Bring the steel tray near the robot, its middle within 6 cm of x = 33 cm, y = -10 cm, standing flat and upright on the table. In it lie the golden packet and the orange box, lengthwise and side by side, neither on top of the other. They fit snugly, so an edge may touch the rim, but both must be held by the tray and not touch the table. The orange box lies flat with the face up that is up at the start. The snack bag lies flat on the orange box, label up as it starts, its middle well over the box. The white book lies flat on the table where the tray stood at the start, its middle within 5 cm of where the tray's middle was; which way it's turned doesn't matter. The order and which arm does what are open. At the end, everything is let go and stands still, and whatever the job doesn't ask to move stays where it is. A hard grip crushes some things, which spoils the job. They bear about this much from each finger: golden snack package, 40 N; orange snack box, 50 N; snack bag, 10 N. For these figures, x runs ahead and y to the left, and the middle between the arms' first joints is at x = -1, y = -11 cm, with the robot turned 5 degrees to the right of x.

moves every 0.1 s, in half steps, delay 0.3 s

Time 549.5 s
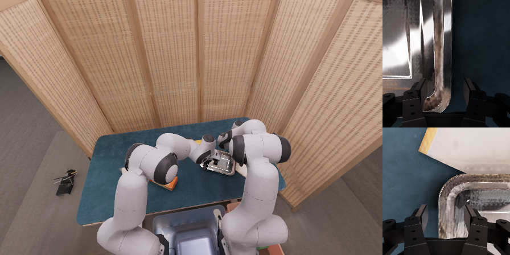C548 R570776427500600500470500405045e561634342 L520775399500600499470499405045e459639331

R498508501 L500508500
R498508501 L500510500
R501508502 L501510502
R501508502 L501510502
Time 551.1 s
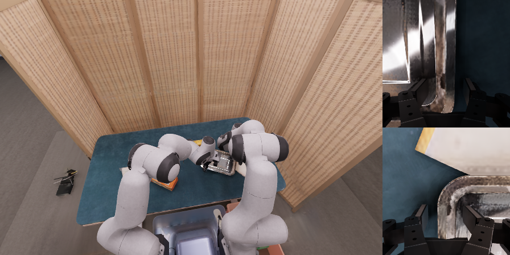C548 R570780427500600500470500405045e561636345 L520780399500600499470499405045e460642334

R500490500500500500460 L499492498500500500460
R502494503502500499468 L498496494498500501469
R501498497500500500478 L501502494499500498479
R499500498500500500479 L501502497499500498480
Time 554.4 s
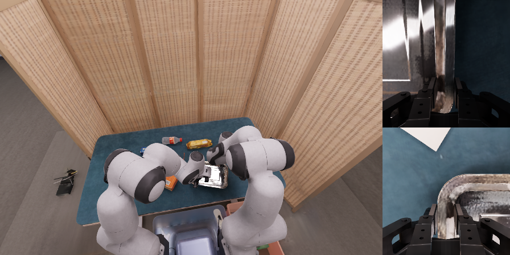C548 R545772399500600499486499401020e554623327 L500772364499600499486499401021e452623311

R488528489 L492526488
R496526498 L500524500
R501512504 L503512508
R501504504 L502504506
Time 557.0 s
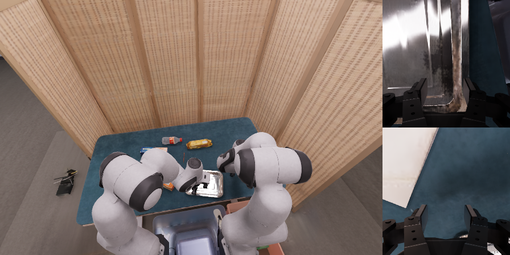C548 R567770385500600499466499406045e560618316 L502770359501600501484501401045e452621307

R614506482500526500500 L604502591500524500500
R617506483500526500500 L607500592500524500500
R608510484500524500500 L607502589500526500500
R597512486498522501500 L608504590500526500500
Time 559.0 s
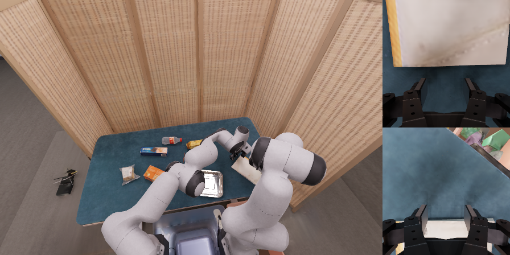C548 R619777376500600500431500427045e576623324 L575777420502600504431504428045e487688338

hold
hold
hold
hold
R504504502 L499504496497498499500
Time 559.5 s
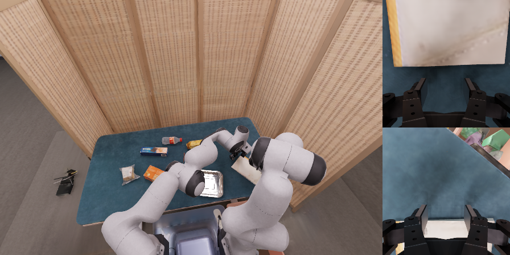C548 R619777376500600500431499427045e576624324 L575776420503600503431504428045e487688338

R506508505500496500500 L500508493497494499500
R508512509500494500500 L499510491500492500500
R508512509500494500500 L500510493502494499500
R505510507 L498508497
R501510502 L497508502
R500510500 L499508503
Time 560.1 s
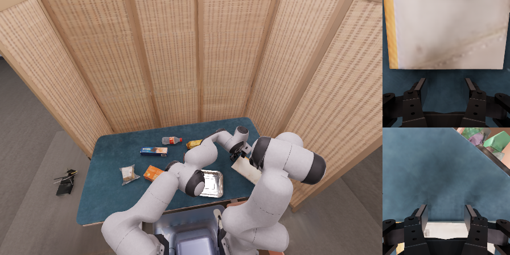C548 R620778377499600499434499425045e577624326 L575778418503600502434503425045e487687338

R501512502 L501510502
R503510501 L502510503
R501510502 L501510504
R501510502 L501512504
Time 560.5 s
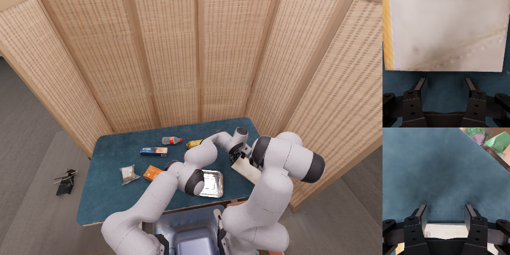C548 R621780377499600499434499425045e578626327 L574779418503600502434503425045e486686339

R501510502 L501514504
R501512502 L501518504
R500500500 L500500500500500500500
hold
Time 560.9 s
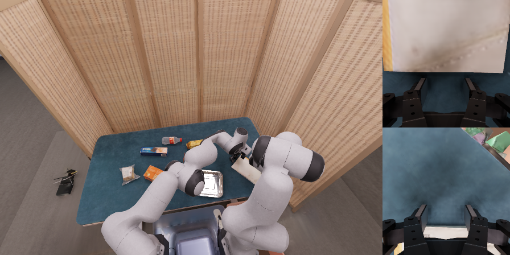C548 R621781378499600499434499425045e578626328 L574780418503600502434503425045e487687338

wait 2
R496500505 L505500497
R491500508 L509498492
R486500512 L514498488
R488500511 L514500488
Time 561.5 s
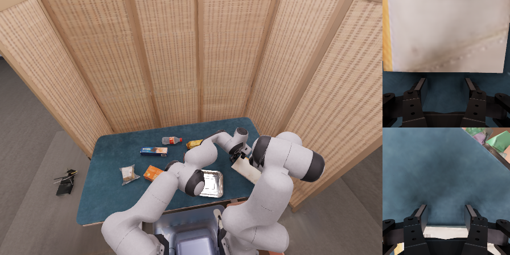C548 R621781378499600500434499425045e578626328 L574780418503600502434503425045e487687338

R491500508 L512500492
R488500511 L515500490
R487494509 L515494490
R487486509 L515486490
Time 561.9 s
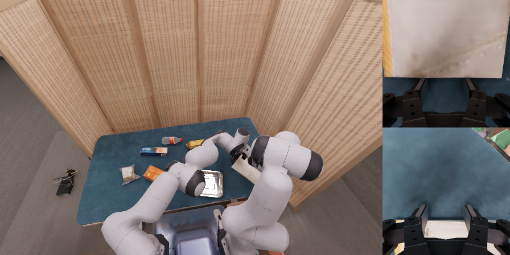C548 R619781379500600500434500425045e577626329 L576780417503600502434503425045e487687338

R488474508 L515474490
R487464506 L514464488
R487462506 L513462486
R486464505 L513464486
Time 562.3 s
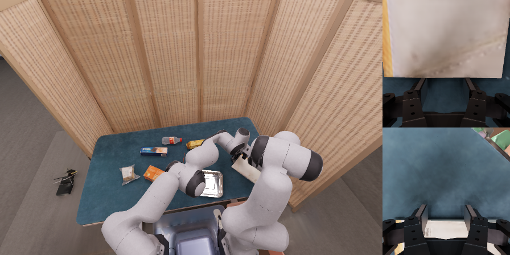C548 R619779380500600500434500425045e577626328 L576778417502600502434503425045e487686338

R487480506 L513480486
R487494506 L515494487
R487502506 L515504487
R488500508 L514502488
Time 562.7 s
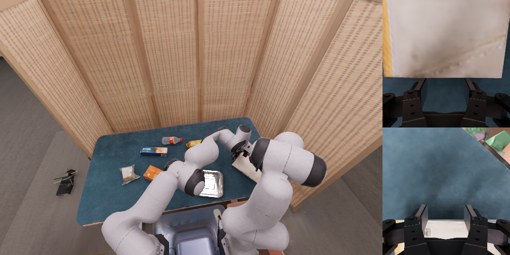C548 R619772380500600500434500425045e574622323 L576771417502600503434503425045e487682337

R488498508 L515498490
R488498508 L515498490
R488498508 L515498490
R488498508 L515498490
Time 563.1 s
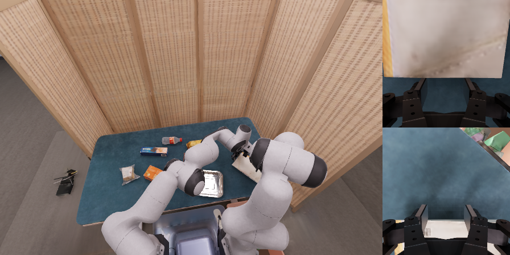C548 R619772379500600499434499425045e574622322 L576771417502600502434503425045e486681338

R477500513 L503498491
R468500517501496502500 L491498494498496497500
R441500531501490502500 L458498500496492498500
R422500539501488502500 L436498503497488499500
R393500549500486500500 L404500508497486499500
R379500554500482500500 L389500511499482498500
R372502557500482500500 L381504511498482497500
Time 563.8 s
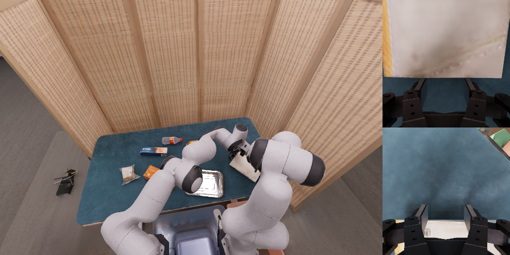C548 R613772383499600499437499422045e572622323 L568771418501600501437502422045e482675339

R376504556501482502500 L387504512498482497500
R393512549500484500500 L406508509498484497500
R406516543500486500500 L424512509499486498500
R431524530500490500500 L455518505499492498500
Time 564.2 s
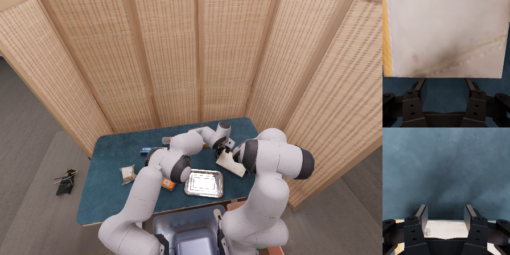C548 R590773393500600499448499415045e566622325 L541772423499600500448499415045e470661342

R450526522 L477524501501494497500
R475526513 L503524498
R484522509 L514522495
R495510503 L513512498
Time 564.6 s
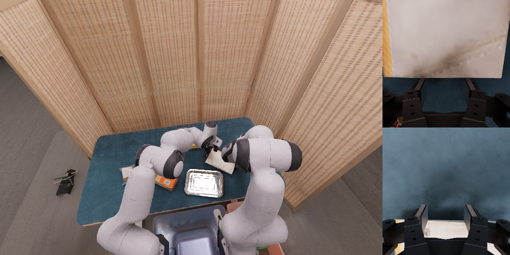C548 R575777400500600499455499411045e561625330 L523776425499600498455498411045e462655342

R501502502 L507502503
R509498496 L496498508
R518498490 L486498512
R513500491 L487498509
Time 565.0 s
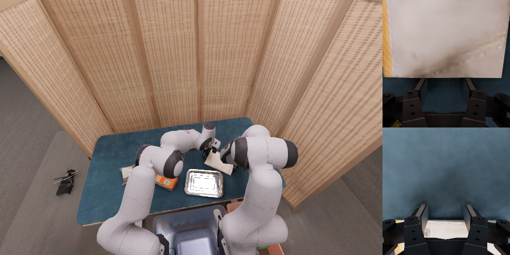C548 R574780401500600499456499410045e561627334 L522779425500600499456499410045e462657343

R503500498 L496498505
R494500502 L506498498
L504500499
hold
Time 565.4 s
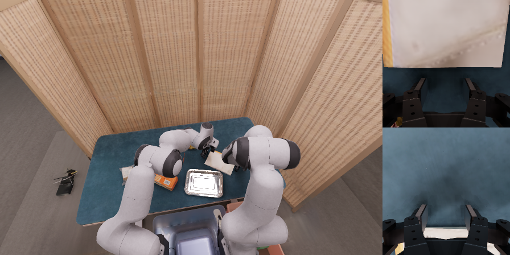C548 R577780399500600499456499410045e562627333 L520779427500600499456499410045e460657344

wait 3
R504486499 L501488502
R508472497 L501476502
R528438491 L500448500
R545416484 L499430498
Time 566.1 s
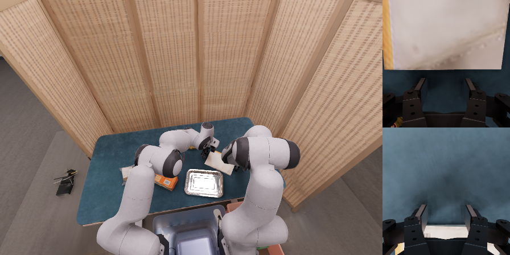C548 R576780400500600499455499410045e562626332 L520779427500600499456499410045e461656343

R555412481 L493432515497486499500
R552424481 L488448532497472499500
R534456489 L481474567498454501500
R522472492 L480484584498440501500
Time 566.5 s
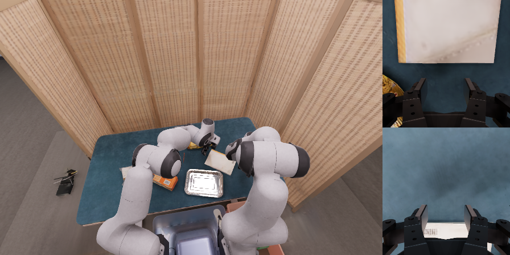C548 R583767398499600500455500411045e563621323 L520768428500600499458500409045e460653342

R508490497 L483496585498444501531
R503496498 L484502572500452500531
L491512547500466500528
L496516529498480501519
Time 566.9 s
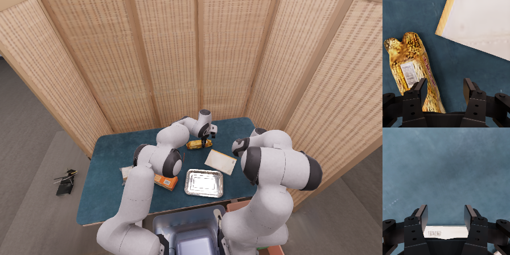C548 R589758396499600500455500411045e565617314 L516762441501600499493499400046e460657344

L500520510498492501509
L501520504
L500512500
L498504501
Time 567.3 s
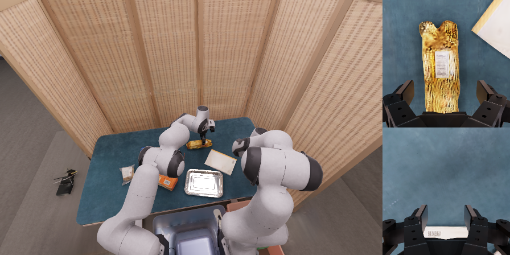C548 R589758396499600500456499410045e565617314 L514764450501600499515499401076e462666348

hold
hold
hold
hold
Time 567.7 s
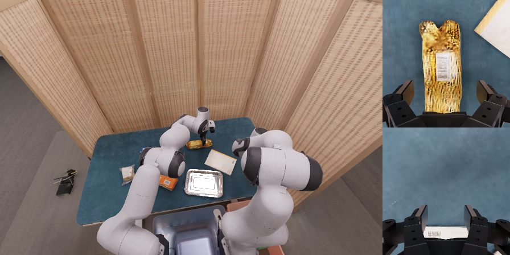C548 R589758396499600499456499410045e565617314 L514766450501600499516499401076e462668348

L487508499500498500500
L476516497
L473532497500496500500
L478540496
L492538498
L500534500
L501516502500498500466
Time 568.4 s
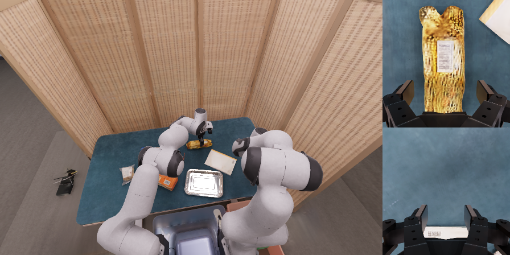C548 R589758396499600499456499410045e565617314 L510770450501600499517498402076e461667349

L501504502500498500466
L501498502500500500470
L502500499500500500480
L501490497500500500490
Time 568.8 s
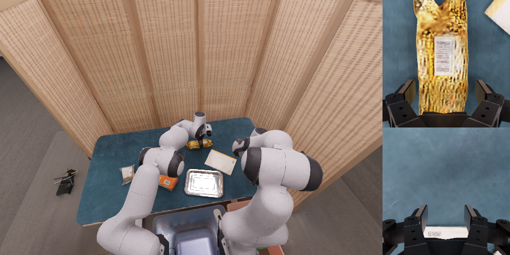C548 R589758396499600499456499410045e565617314 L509776450501600499518499402067e461670349

L500482500
L500462500
L499448498
L498456497
